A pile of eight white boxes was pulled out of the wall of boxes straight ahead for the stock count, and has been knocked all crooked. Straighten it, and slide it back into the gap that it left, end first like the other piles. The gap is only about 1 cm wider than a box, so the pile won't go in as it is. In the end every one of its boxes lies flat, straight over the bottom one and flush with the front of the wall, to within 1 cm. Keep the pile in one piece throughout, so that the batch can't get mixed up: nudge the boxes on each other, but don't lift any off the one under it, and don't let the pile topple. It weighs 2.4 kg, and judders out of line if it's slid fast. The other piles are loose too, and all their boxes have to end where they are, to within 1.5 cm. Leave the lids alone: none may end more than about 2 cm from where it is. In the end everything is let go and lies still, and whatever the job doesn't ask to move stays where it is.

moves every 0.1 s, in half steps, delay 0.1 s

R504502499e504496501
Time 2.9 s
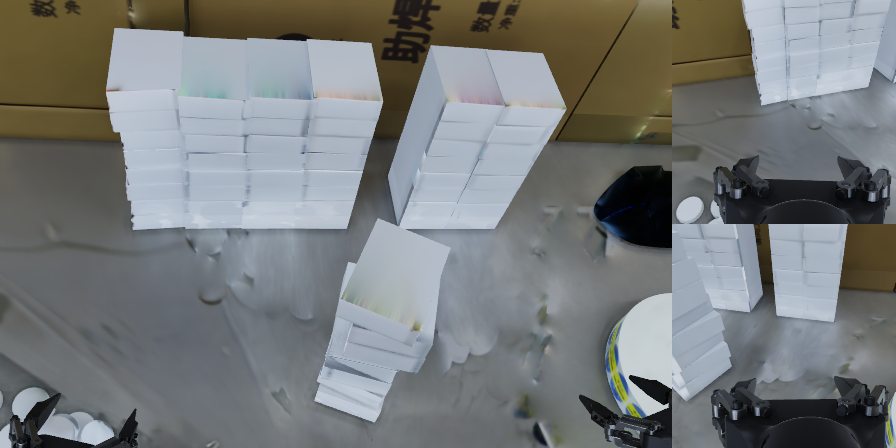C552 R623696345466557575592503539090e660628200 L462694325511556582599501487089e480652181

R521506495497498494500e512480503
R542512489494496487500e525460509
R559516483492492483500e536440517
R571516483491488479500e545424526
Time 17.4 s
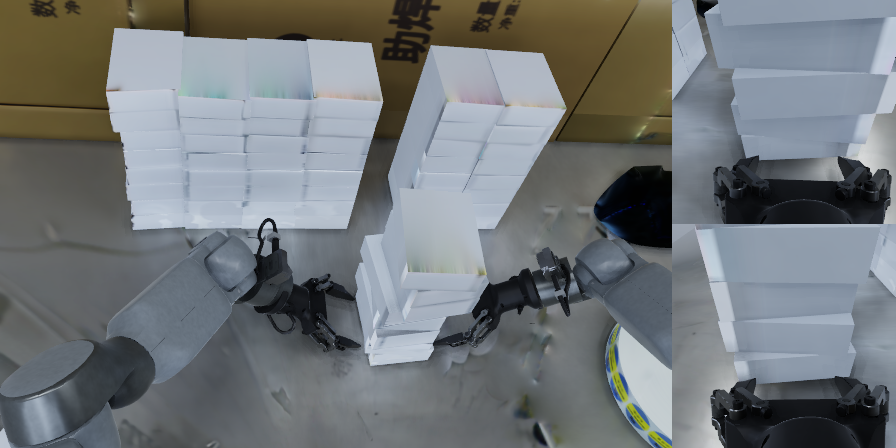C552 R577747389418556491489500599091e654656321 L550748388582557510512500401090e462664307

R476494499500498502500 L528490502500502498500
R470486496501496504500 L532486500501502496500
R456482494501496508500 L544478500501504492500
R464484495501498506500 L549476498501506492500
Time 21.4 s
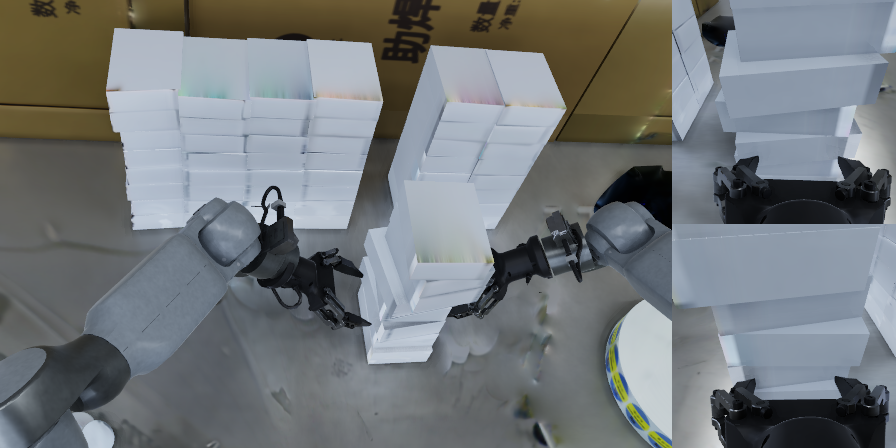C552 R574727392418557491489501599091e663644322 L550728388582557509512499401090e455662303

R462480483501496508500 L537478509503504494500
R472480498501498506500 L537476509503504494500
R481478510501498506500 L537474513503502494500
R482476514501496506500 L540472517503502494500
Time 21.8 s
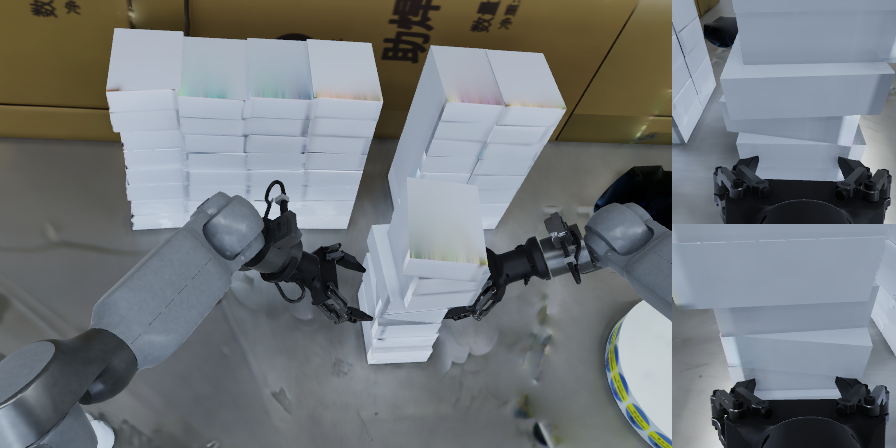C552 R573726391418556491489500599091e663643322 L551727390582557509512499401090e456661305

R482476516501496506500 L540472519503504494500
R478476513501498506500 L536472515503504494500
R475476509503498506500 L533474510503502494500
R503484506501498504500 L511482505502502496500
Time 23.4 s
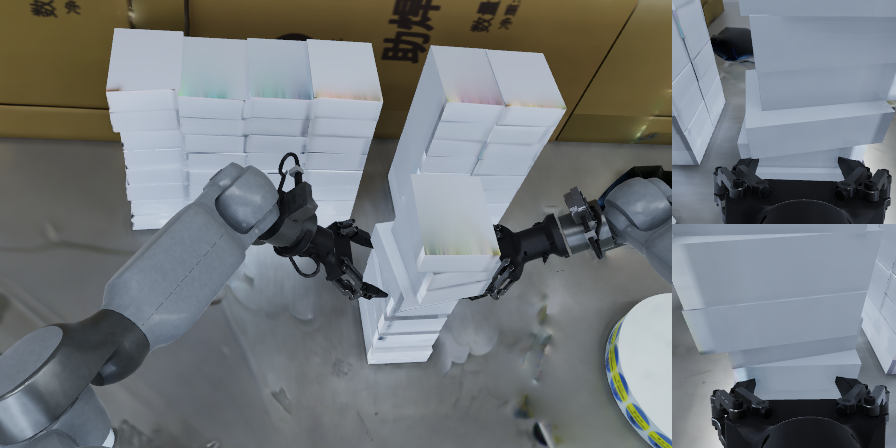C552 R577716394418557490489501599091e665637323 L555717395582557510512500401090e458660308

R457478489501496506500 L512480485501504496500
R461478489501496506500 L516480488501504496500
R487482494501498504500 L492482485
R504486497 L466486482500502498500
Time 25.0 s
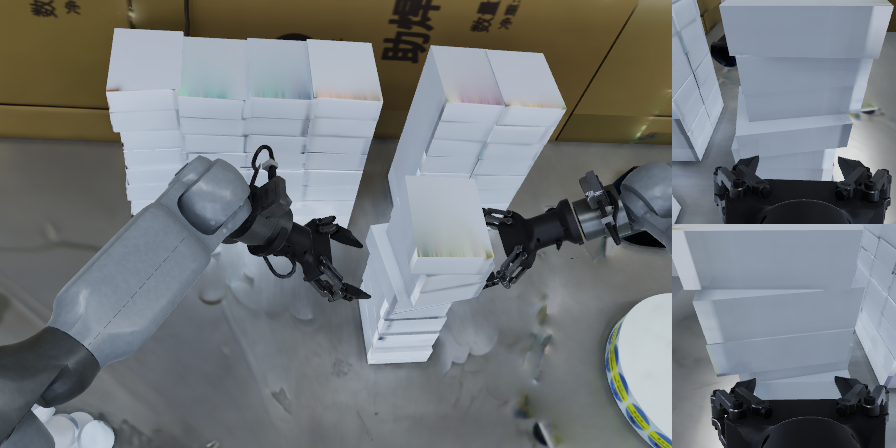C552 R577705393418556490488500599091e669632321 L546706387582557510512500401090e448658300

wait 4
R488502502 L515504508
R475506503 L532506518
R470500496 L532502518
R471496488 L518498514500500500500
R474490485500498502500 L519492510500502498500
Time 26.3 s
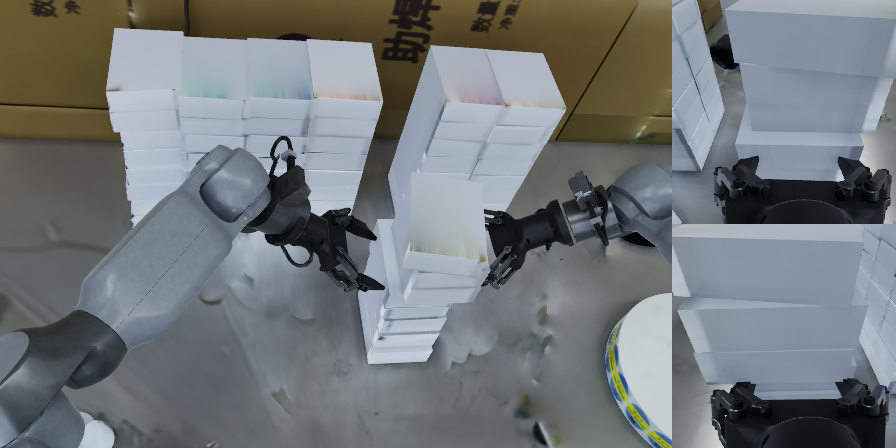C552 R573705393418556491489500599091e669632322 L552706392582557509511499401090e453658306

R485484510501496504500 L526484515
R481482508501496504500 L525484511
R479482505501496504500 L523484509
R508486501 L506488501
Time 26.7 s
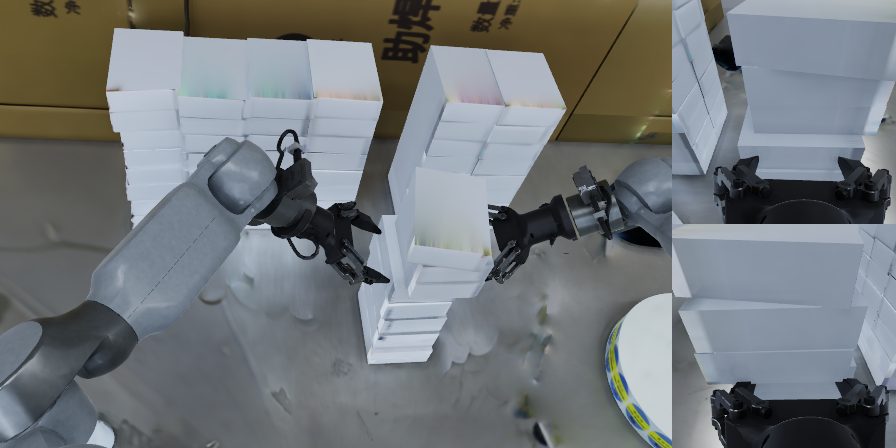C552 R575705395418557491490501599091e669632322 L553706395582557509511499401090e455657308

R537490497500498502500 L489492495502500498500
R555496499e515482490 L475498491500498500500
R542466489e529468477 L480468481
R521432474 L495432473
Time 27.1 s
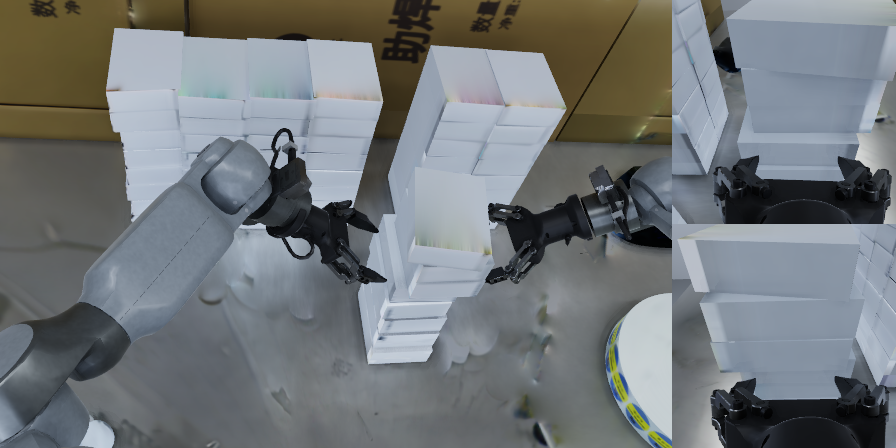C552 R581703394418556490488501599091e670630321 L551704393582557509512499401090e454657307

R497444479 L532444486e502504500
R491482495 L554482501e529514514
R484500496 L547500498
R480498497 L520500499
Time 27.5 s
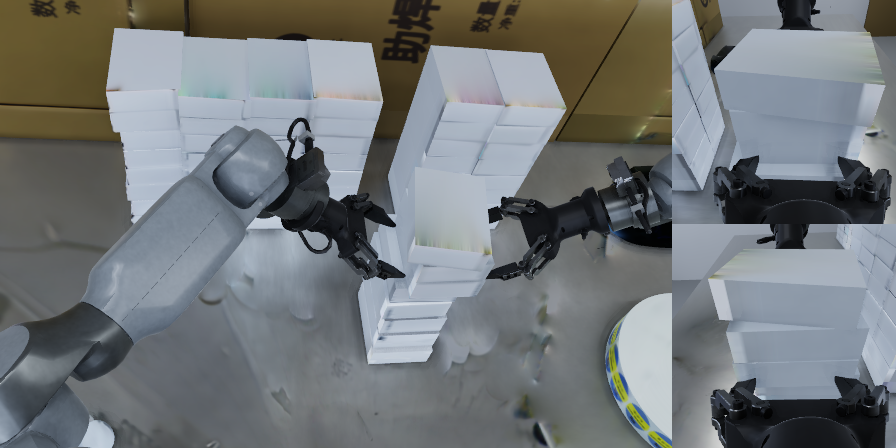C552 R581695391418556490489501599091e674626318 L557696391582556509511500401090e454657307

R478494495500496502500 L512496500500500498500
R478492497 L517492496
R471490502 L510492501
R465488508 L501490508
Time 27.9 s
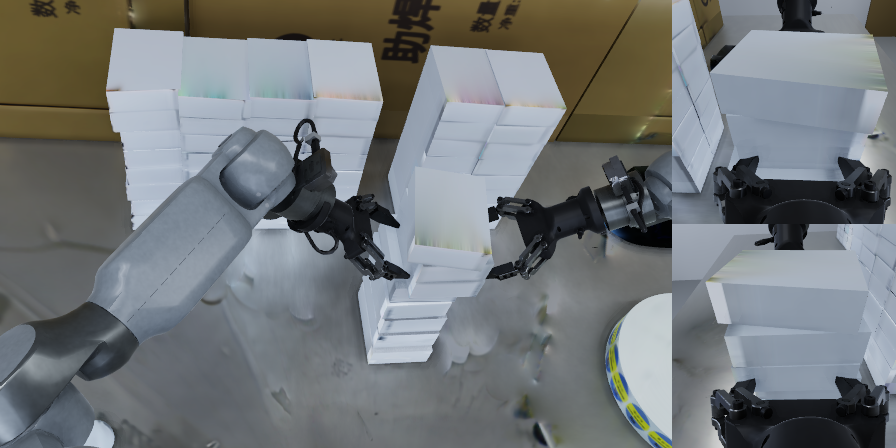C552 R580695391418556490489501599091e674626318 L558696391582557510512499401090e455658307

R460486511503496504500 L497490512
R461486509503496504500 L497488512
R461486509e483492520 L497488512
R459484509e483492522 L495486511
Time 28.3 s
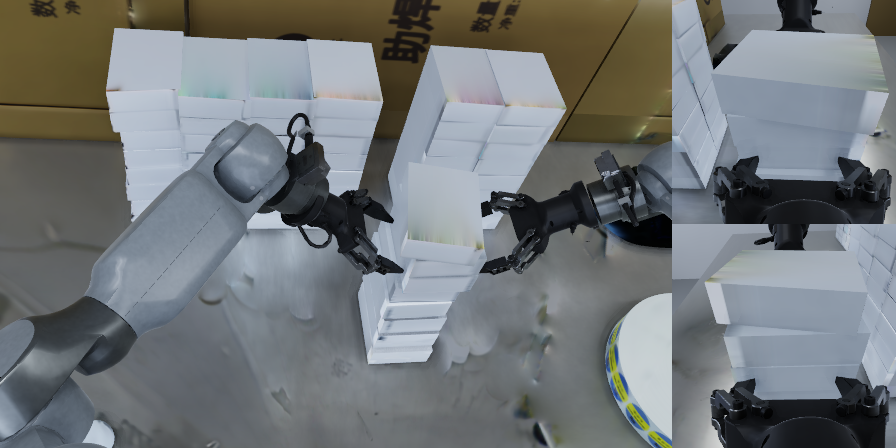C552 R577695393418557490489501599091e672626320 L556696393582557509512499401090e455657308

R463484507 L497488510
R465484506 L501488506
R494490503500498502500 L488490502
R520494504500500500500 L472494500502500500500
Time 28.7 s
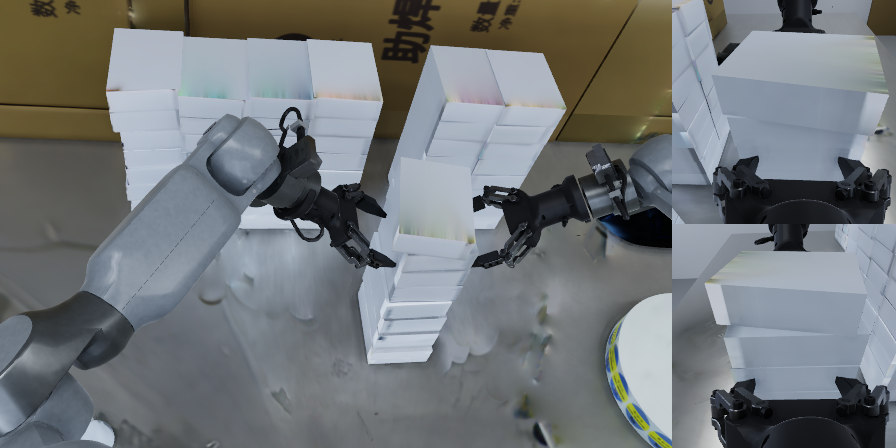C552 R575694395418557490489501599091e671625323 L553695395582557509512499401090e454655309

R520460503 L476462501
R514428502 L488428500
R494440501 L512440503
R486476502 L518480504
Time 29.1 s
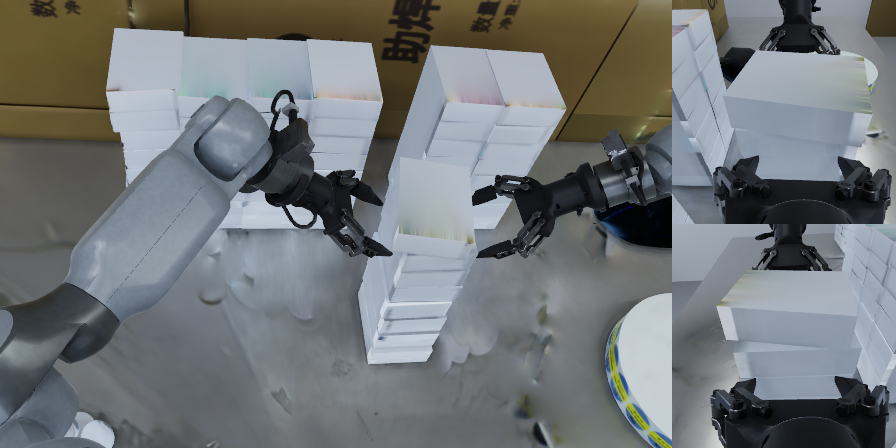C552 R577686395418557490489501599091e672622322 L550687395582557510512500401090e452653309

R484498498 L518502500
R482498496 L514500500
R480496496500496502500 L512498500500502498500
R480494496e495490509 L517496496
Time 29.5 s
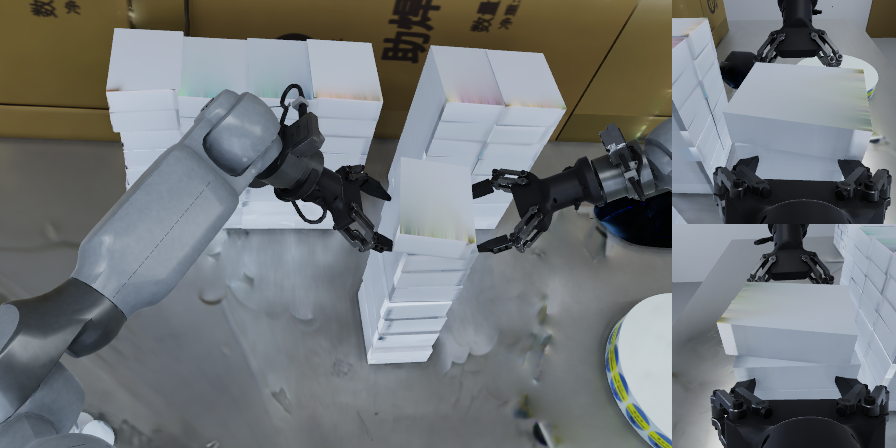C552 R575684395418557490489501599091e672622322 L553685395582557510512500401090e453652310

R484494498e495488509 L515496496
R484494498 L514496498
R500492498 L484494498
R517490496502500502500 L454492498500500500500
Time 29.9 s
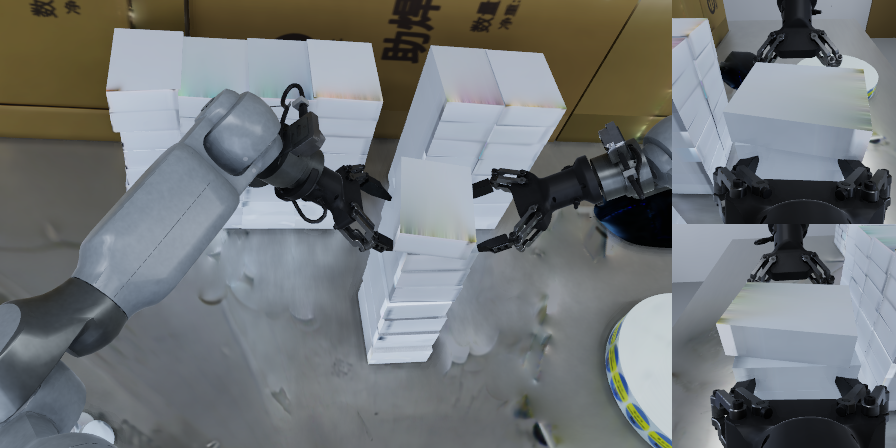C552 R575684395418557490488501599091e672620322 L553685395582557509511500401090e452652310

R520492499 L445492501
R517460492 L471458508
R506426485 L497426508
R495440489 L513442510
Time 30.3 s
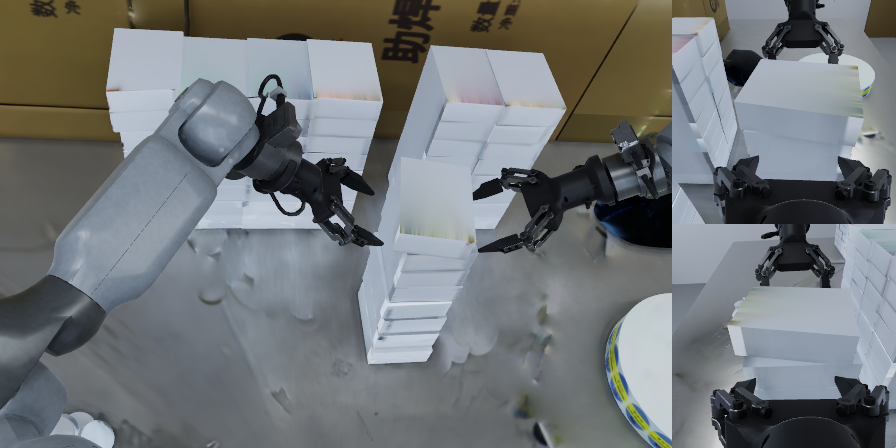C552 R577679393418556490489502599091e674619320 L546680395581557509512499401090e449650309

R488476497 L525480507e502482514
R484498502 L535502496e505490511
R483498506e490490515 L533500494
R483496508500498500500e488488517 L532496488
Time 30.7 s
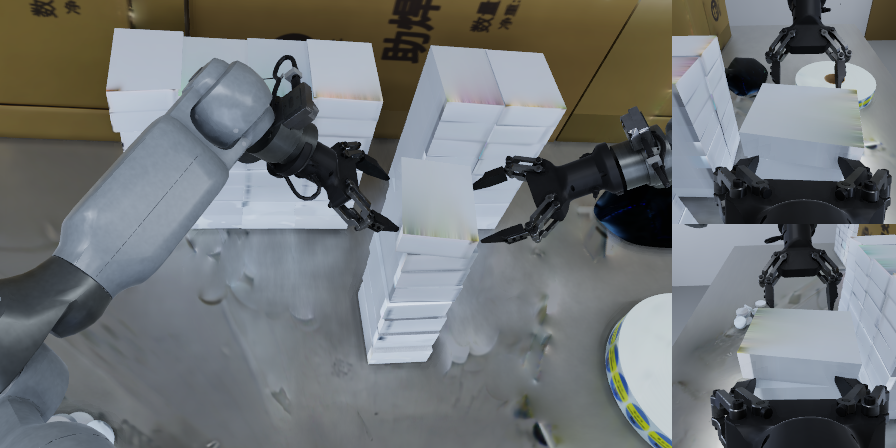C552 R576674393418556491489501599091e675617319 L550675396582557510512500401090e450647312

R485494508 L526496485500504498500
R485494508 L513498494
R485494510 L510498501
R487494510 L512498503
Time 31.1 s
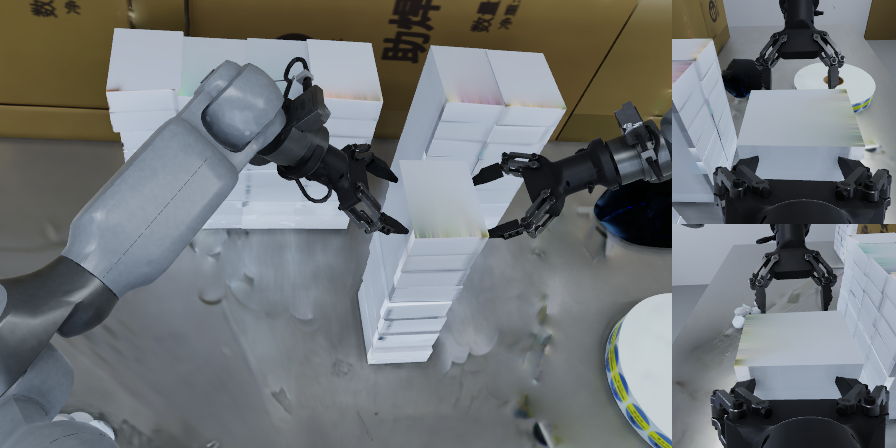C552 R575674394418557490489501599091e674615321 L553675395582557510512500401090e450647312

R487494506 L512500502
R513494508 L484498498500500498500e482484496
R539494509 L458498497e468480486
R544506483500512498472 L454506498500496502500
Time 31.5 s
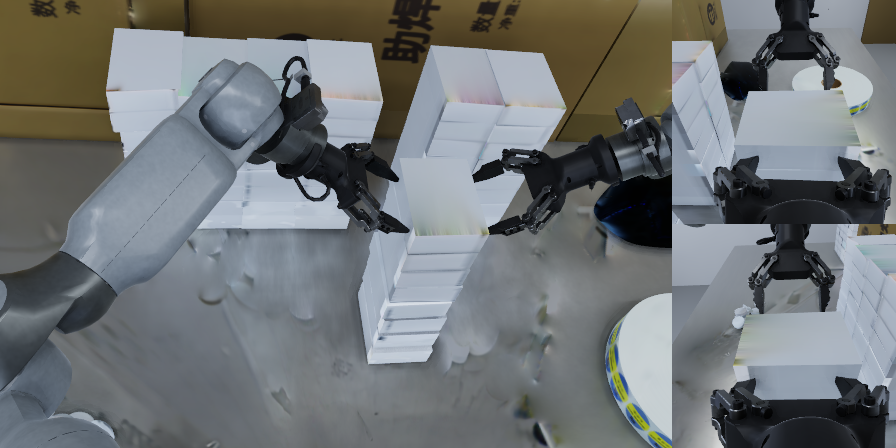C552 R576674396418556489488501599091e674615320 L551674395582556509511500401090e449646312

R538516456501526496472 L472508494500494502500
R533522432501524496481 L485508490500494500500
R533536444499530496495 L470514484500490500500
R530548455499536494500 L456520478500486500500
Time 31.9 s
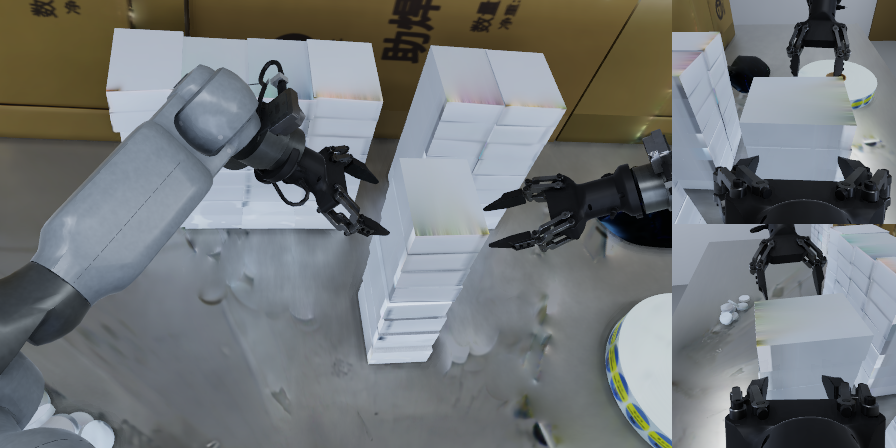C552 R583677389419558504505500600063e683614307 L545676394581557513515500401090e444645307

R524560455497534494500 L453522476500486500500
R518562454497532496500 L459520477500488500500
R512548465498522498500 L472514482500492500500
R507550463496520498500 L472514484500492500500
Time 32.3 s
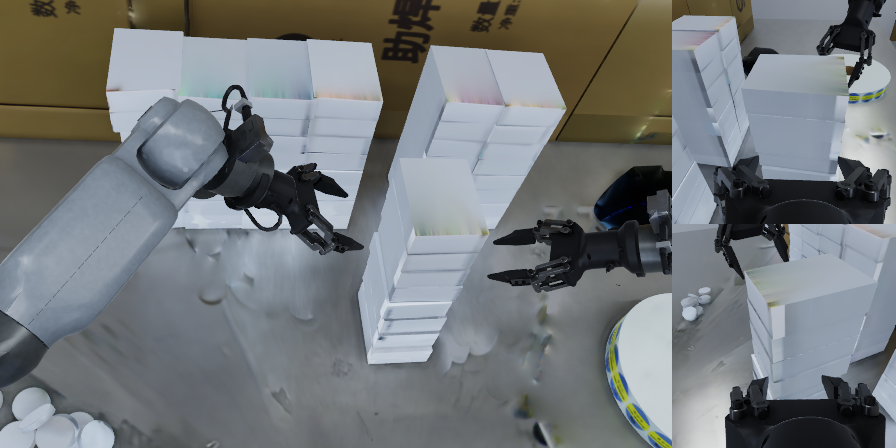C552 R586688383424561523529500596063e690612292 L536680390580557520525500403090e437647297

R504558468499528496500 L466516484500490498500e469490460
R501556462497522496500 L468516484500490500500e471486462
R495556459494522497500 L470518482500490502500
R492562467496528498500 L469518478500490500500
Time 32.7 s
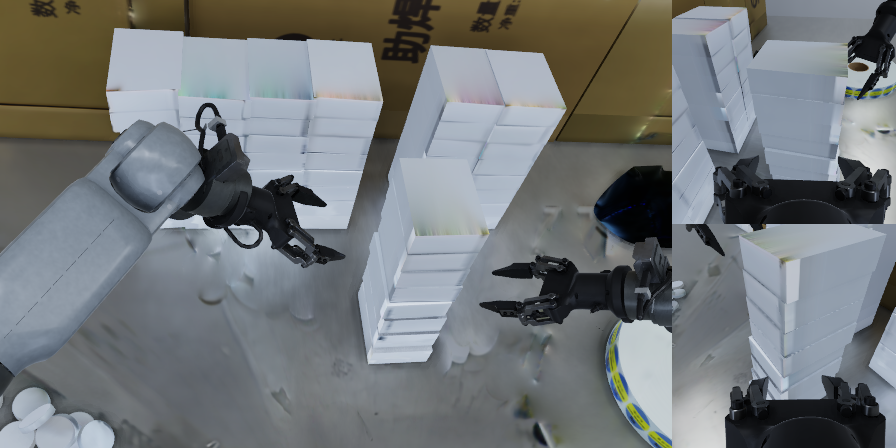C552 R587698378431563536546499589063e692612286 L530683387578557526531500405090e432646290

R489558460494522497500 L466516484500492500500
R485556462494522497500 L470514484500492500500
R482560467496526498500 L466514484500488498500
R474554464496520499500 L468516484500490500500
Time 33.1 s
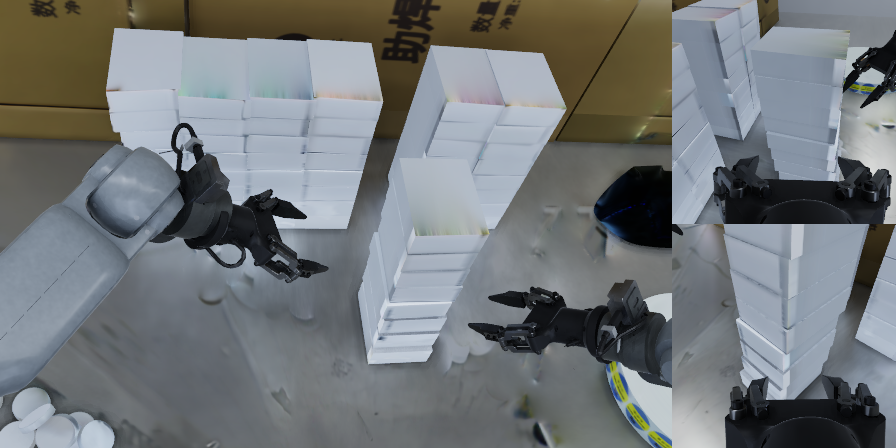C552 R586709374442565548563499577063e691613286 L523686384576557531538500407090e428645282

R470556466494520499500 L468516482500490500500e478480465
R469562472496526499500 L466514482500490498500e477478459
R464556469496520499500 L468520482498492502500
R462558469494520499500 L472518482500490500500
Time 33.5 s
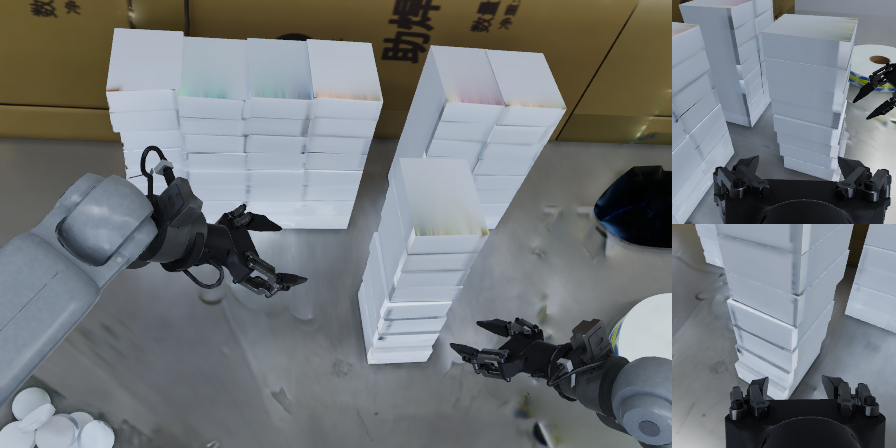C552 R583720370453567557577499564063e689618294 L516690380574557536544500410090e424642274

R460560479494524499500 L464514481500488500500
R459556477494518501500 L466516482500490500500
R454556482496522501500 L477510489500494500500
R461560491496528499500 L481510490500494500500
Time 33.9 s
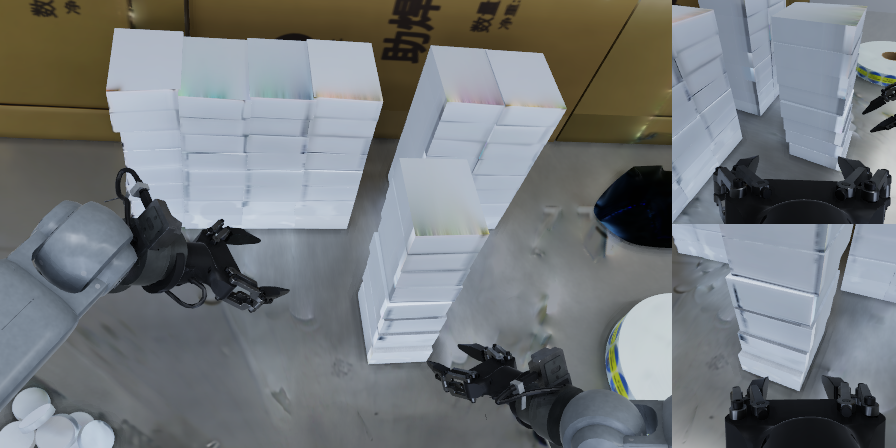C552 R579731368465569563587499549063e682629304 L510693377571557541550500414090e421640267

R453548486494518501500 L483506494
R456538494496518501500 L491504495
R465532504498522500500e449568522
R462530499496518501500e452562516
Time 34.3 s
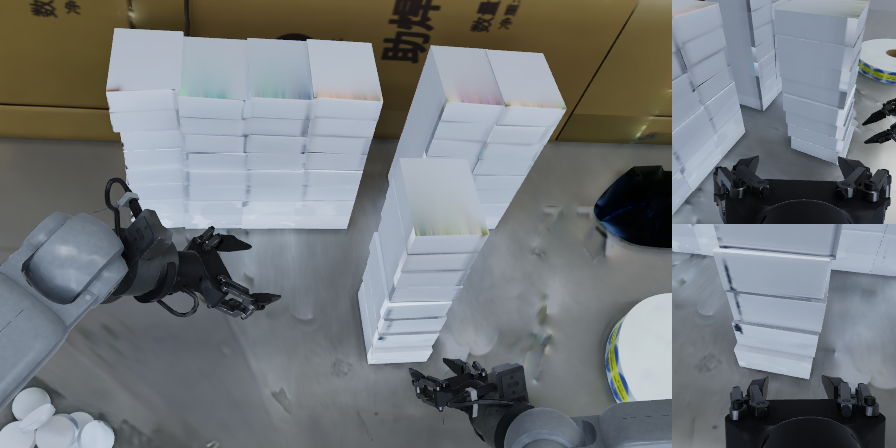C552 R573740368477571566594499533063e672642312 L507694376570557543552500415090e420638264

R470522496496514501500
R475516503498512502500
R477512505500512502500
R481510506500512502500
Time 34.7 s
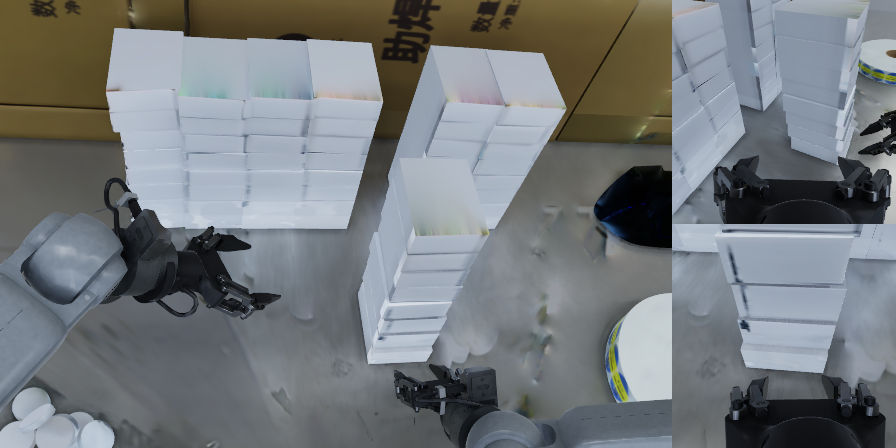C552 R569745368485573567597500523063e664651315 L507694376570557543552500415090e420638264

R481508504498510502500
R485506504498508500500
R485506506500508500500 Le496490503
R485506504500508502500 Le496488503
